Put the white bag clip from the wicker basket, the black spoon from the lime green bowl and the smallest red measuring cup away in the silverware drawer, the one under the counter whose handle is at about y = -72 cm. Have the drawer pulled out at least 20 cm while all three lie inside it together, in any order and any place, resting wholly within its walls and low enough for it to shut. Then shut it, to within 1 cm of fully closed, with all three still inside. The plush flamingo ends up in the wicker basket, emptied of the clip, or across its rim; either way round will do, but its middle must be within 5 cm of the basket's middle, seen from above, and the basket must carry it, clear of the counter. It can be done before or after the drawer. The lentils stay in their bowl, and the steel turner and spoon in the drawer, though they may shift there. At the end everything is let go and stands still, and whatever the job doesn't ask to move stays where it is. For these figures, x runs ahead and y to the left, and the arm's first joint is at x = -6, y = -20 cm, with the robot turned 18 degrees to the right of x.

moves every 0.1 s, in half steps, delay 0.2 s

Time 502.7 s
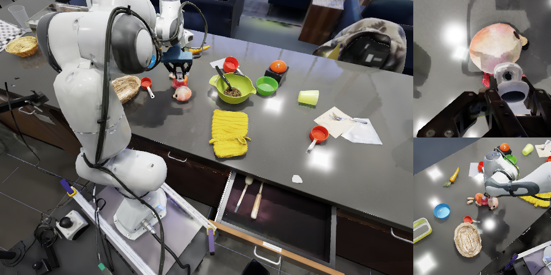C557 R477666450500600498400500509032e450554343

R709496382502566498490e539490458
R707494357502574498490e536490451
R730494314502588498490e538488441
R672494351502566498490e526490451
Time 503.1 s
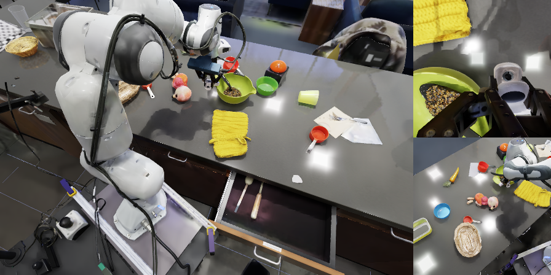C557 R513666432499600498411500545032e457553337

R665494330503568496490e522490449
R652496312503574496490e517490446
R656496270503586496490e514490437
R614496322503562496490e508492453
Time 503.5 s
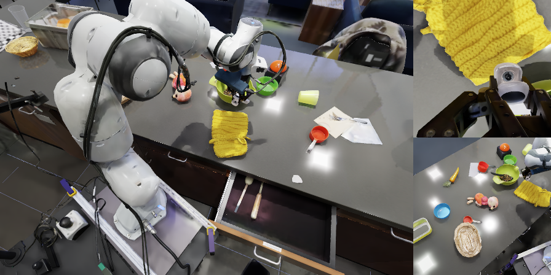C557 R543666404499600498435500576032e462552330

R600496307503564496490e502492452
R582496301501568496490e497492453
R577496271501576496490e494492448
R568496250501578496490e492492446
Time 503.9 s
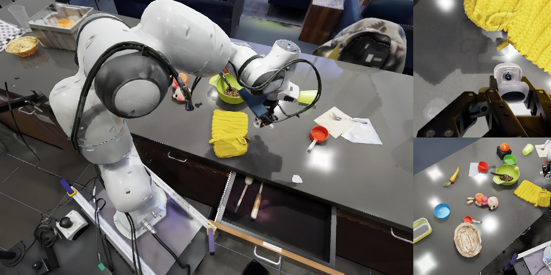C557 R562666372499600499467500594032e465551322

R550494253501576496490e488492449
R527496278501570496490e485492457
R511496307501562496490e483494465
R499496340501552496490e482494471
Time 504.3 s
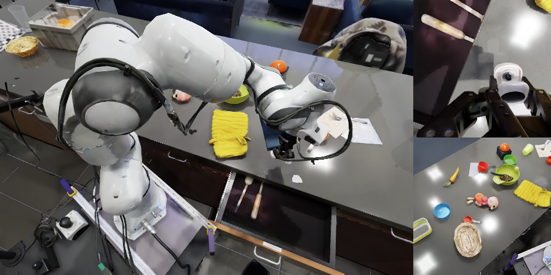C557 R571665333498600500507501600032e464550315

R494496371501544496490e483496477
R493496406501534496490e486496484
R495496441501522496490e489498490
R498496471500512498490e493498495
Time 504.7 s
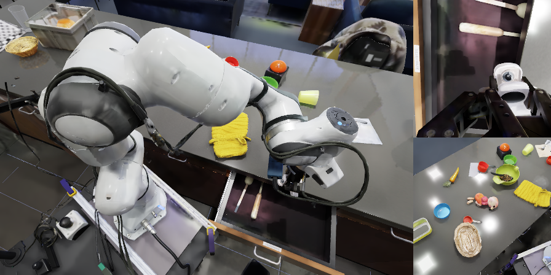C557 R571665309499600500531501595032e463550311

R501498492500506498490
R502498500
hold
hold
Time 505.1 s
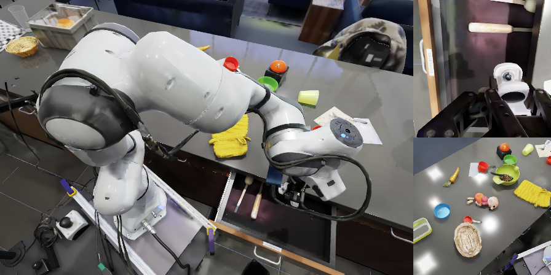C557 R570665305499600500536501593032e462549310

R508522503e512504500
R519582507e552516502
R527664510502500498490e607538505
R523744508e659566509
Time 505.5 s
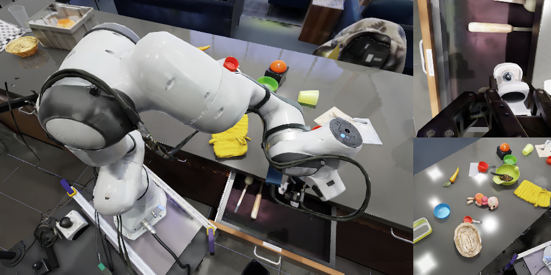C557 R571667306500600500536500593032e466551310

R517710505e638560508
R506726499e650578510
R497706493e636584512
R495668493500496500490e608574509
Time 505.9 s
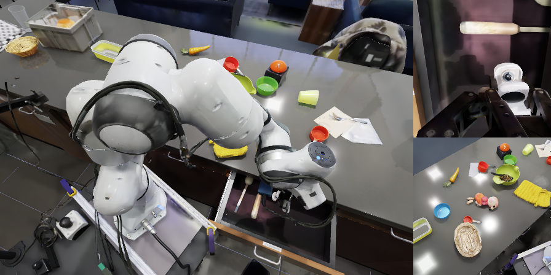C557 R571697306499600500538500593032e480557311

R495612493e574554508
R505556495
R512516498
R516498499
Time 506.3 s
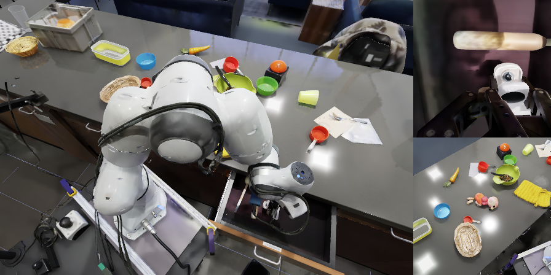C557 R568718306498600500537501593032e493565312

R516496499
R512498500
R508500499
R504502499
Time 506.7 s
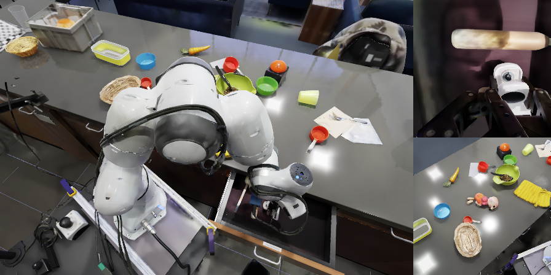C557 R570718306500600500537500593032e494566312

R500504500
R498506500
R498506500
R498506500
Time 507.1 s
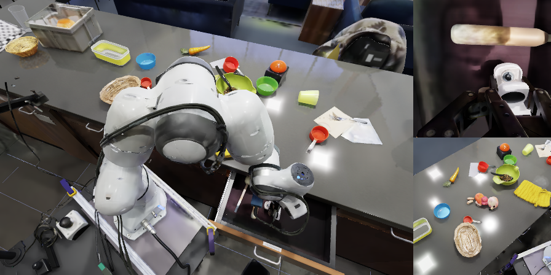C557 R571717306500600500536500593032e494566312

R500504500
hold
hold
hold
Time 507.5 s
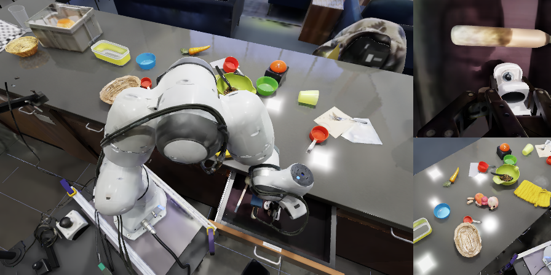C557 R571718306500600500536500593032e495566312

hold
R498510500
R498522500
R498528500
R502530500
R504522501500500498519
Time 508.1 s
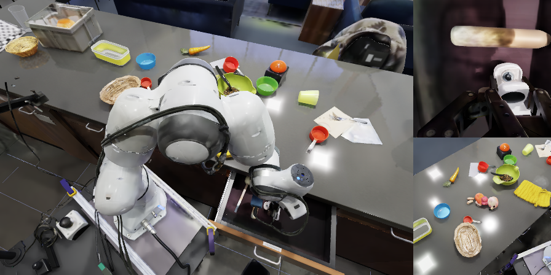C557 R570720306499600500536500593032e496567312

R508512501499500496519
R508506501499500494519
R508502501499500494513
R506502501
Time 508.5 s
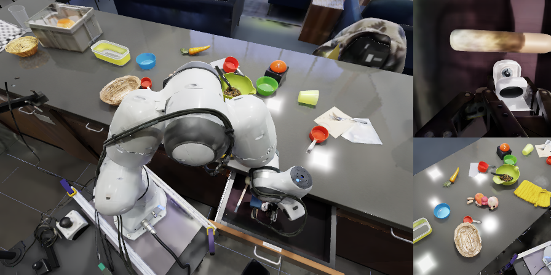C557 R570722305498600500536501593047e497569313

R506502501
hold
hold
hold
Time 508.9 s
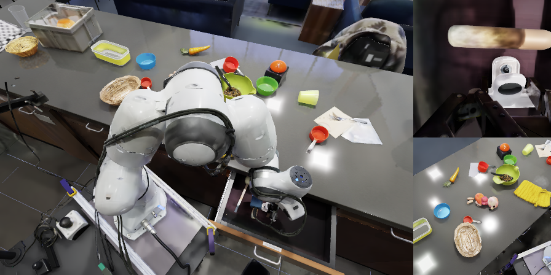C557 R571722305499600500536501593051e498569313

R496500501
R496498501
R496498501
R498454502
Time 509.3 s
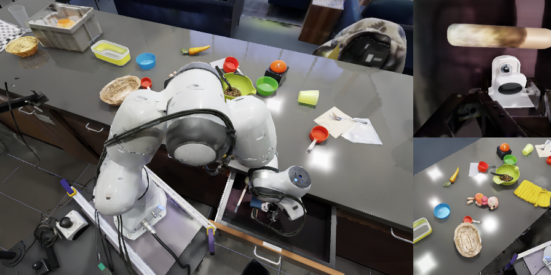C557 R571723305500600499536501593051e497568313

R498412502
R498372502
R490346500
R482334497
R477334494
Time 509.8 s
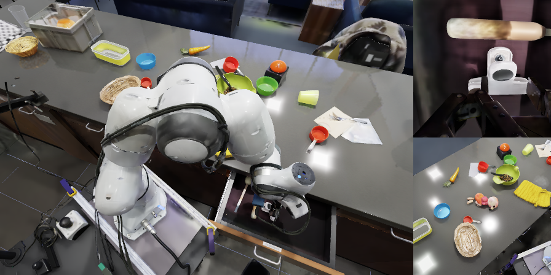C557 R573712306502600500536499593051e491564313

R475338494499500506537
R475344492497500506537
R475346490497502504535
R480348489497502504525
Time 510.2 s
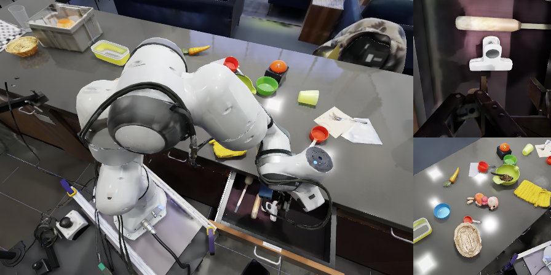C557 R573689307502600501535498593063e477555312

R483390489497502504516
R487432490495502505506
R490470488495500505500
R492492489495500505500
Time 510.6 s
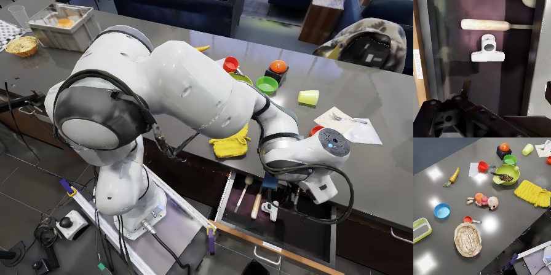C557 R572671307503600502536497593088e466550310

R494496487495500505500
R494496487495502505500
R496496489497502506500
R499494494
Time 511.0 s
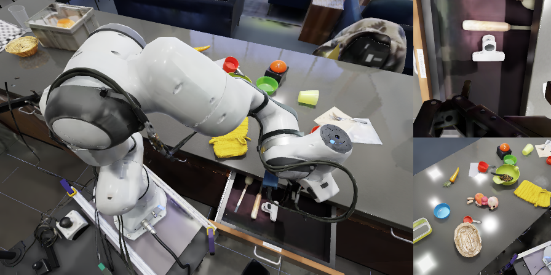C557 R571671306501600501536499593088e464550310

R503494496
R504496499
hold
hold
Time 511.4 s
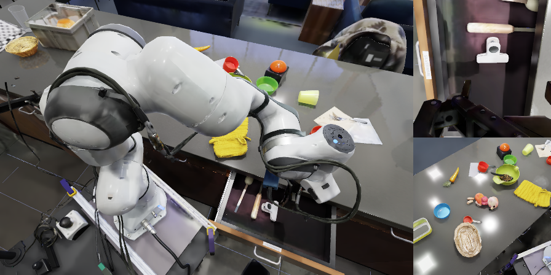C557 R570670305500600500536500593088e464550310

R502504500
R502504500
hold
hold
hold
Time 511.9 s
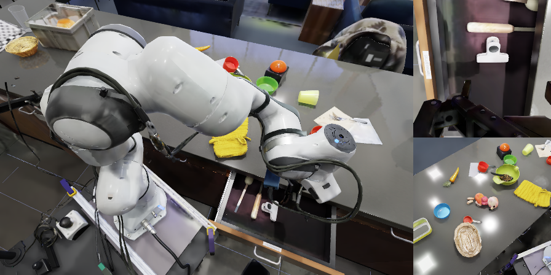C557 R571670306499600500536500593088e464550310

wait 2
R502500512500496498500e498500502
R507498546500484498500e503500509
R513498599498466500500e507502519
R513496662498446500500e511504532
R507496722498426500500e517508545
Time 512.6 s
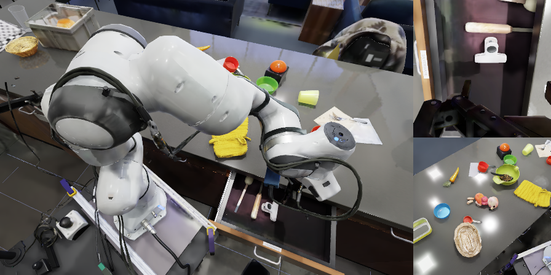C557 R571670310500600500532500595088e465550312

R487498771498410500500e517510557
R486500700500430500500e513508543
R462500723498422502500e512510551
R434498751498408502500e507512560
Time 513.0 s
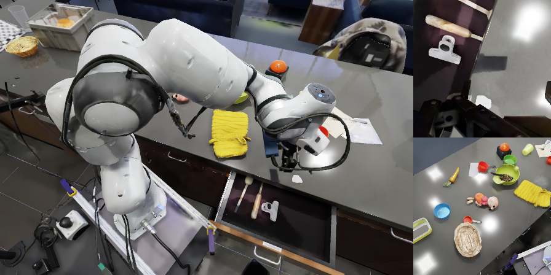C557 R570669347501600499495501600088e466551318

R445496694498426502500e505510547
R405496738500412502500e498512561
R365498762500398502500e489514569
R392498697500420502500e491510553
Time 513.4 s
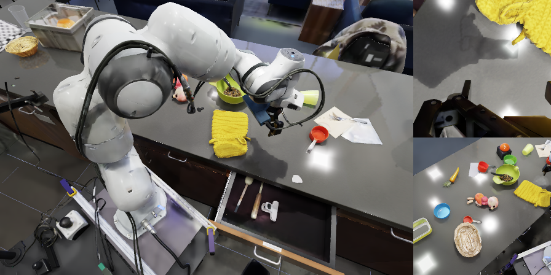C557 R560669381501600499458501591088e466552327

R345500724500412502500e482514564
R306500728500400502500e471514568
R348500668500422502500e478512551
R308500678500416502500e467514555
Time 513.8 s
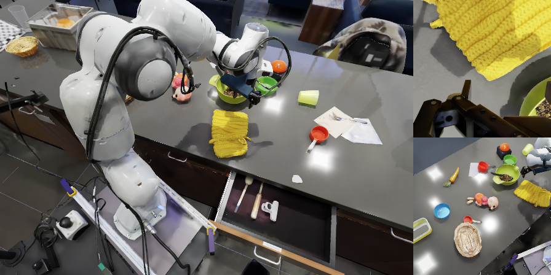C557 R537668417501600499422501562088e463554336

R283498668500410502500e461514556
R337498620500430502500e469512542
R311498616500428502500e463512543
R308500601500428502500e459512538
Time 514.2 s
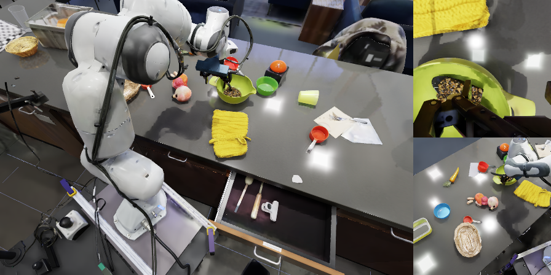C557 R504668444501600500403501525088e457555343

R301500590500426502500e458512536
R318500574500436502500e461512530
R373500549500454500500e472508522
R440498523500472500500e488506512
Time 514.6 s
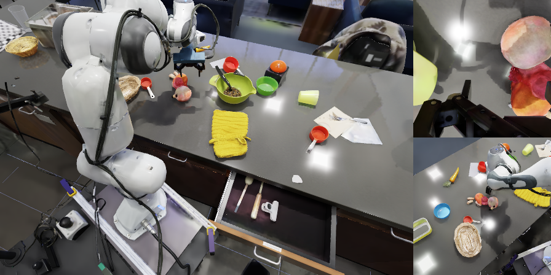C557 R474668458500600500400500492088e451557348

R489498508500484500500
R510498502500490502500
R512498500500494502500
R508498499
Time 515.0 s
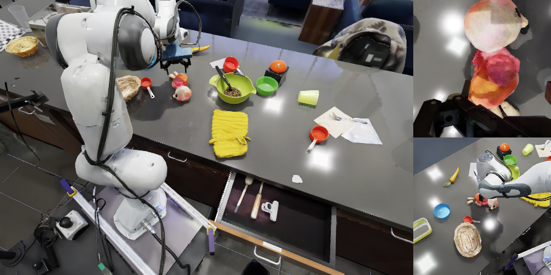C557 R465668461501600500402501482088e448557350

R506498501
hold
hold
R496500501
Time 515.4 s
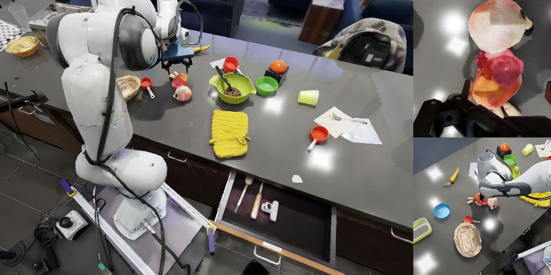C557 R467668460501600500402500480088e448558350

R494500501
R494500501
hold
hold
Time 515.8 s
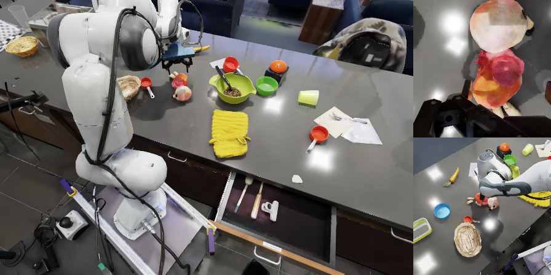C557 R466668461500600500402500479088e448558351

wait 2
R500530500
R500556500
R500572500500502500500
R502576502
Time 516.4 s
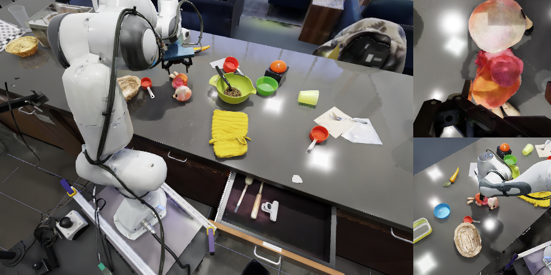C557 R466670460500600499402499480088e448558352

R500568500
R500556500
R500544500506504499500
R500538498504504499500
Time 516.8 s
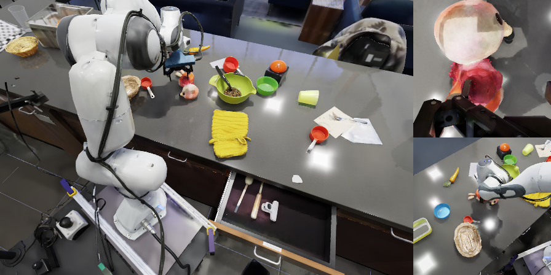C557 R466680461499600498402499480088e449561356

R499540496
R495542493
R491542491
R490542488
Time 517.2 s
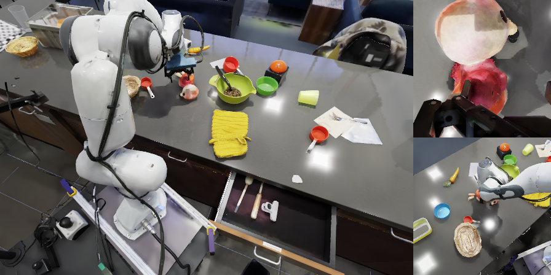C557 R468682461500600499402499480088e450562357

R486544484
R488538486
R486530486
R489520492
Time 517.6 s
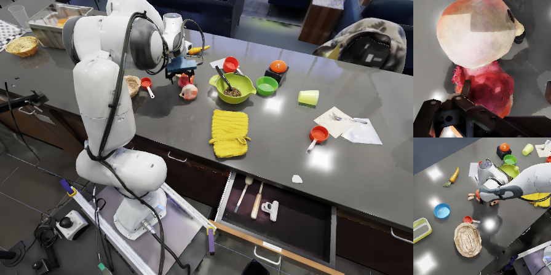C557 R468685461499600498402499481088e450563358

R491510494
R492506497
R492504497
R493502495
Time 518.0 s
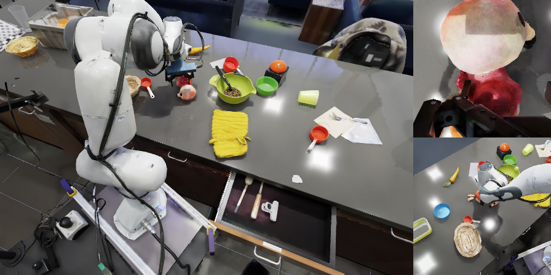C557 R467688460499600498402499481088e450563359

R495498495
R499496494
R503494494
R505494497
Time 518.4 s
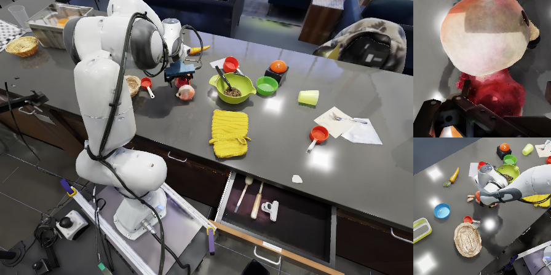C557 R466689460500600499402499481088e450563359

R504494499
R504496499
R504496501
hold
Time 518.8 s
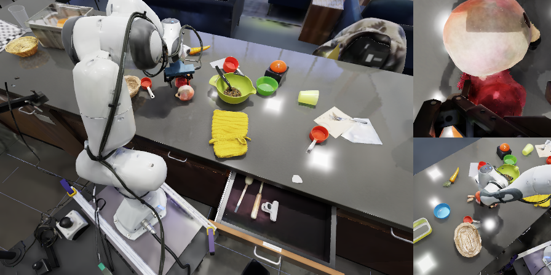C557 R466688459500600499402500482088e449563358

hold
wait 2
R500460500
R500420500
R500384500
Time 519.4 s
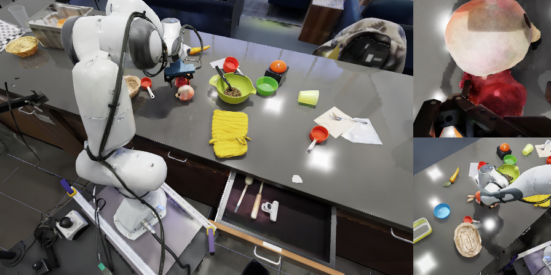C557 R466687460500600500402500482088e449562357

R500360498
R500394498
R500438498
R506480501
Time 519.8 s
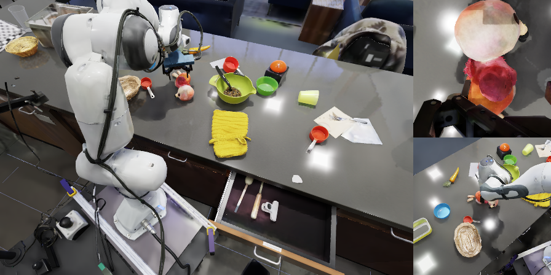C557 R466670460500600501402500482088e448558352

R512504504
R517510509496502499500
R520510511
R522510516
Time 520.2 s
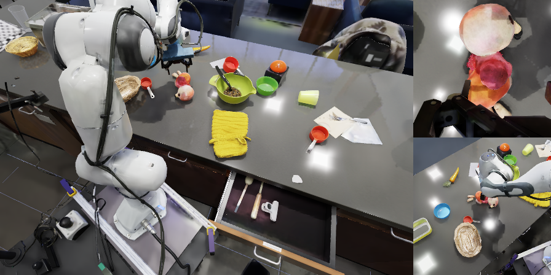C557 R467667459500600501402500482088e448556348

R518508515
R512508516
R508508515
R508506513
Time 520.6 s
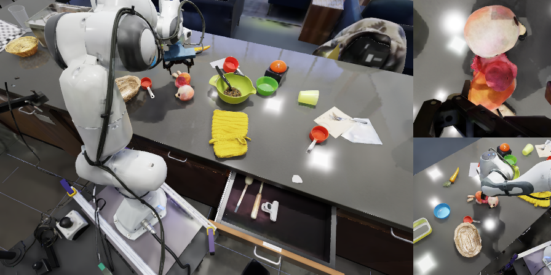C557 R469667459500600501401501483088e448557349

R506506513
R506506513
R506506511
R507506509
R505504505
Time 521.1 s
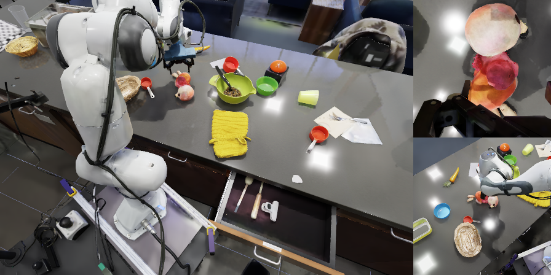C557 R469667460500600501401500483088e448557350

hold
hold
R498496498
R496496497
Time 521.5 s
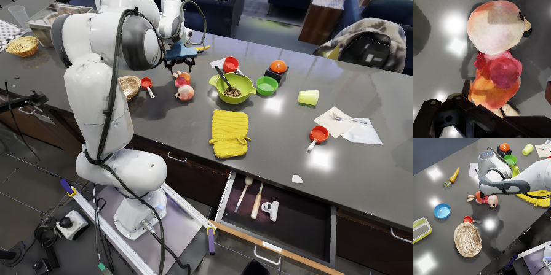C557 R470668461500600500401500483088e449558352

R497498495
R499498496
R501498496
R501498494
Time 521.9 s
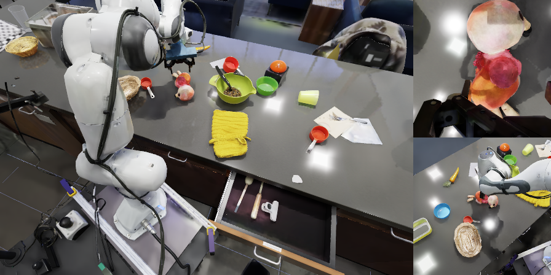C557 R469668462500600500402500482088e449558352

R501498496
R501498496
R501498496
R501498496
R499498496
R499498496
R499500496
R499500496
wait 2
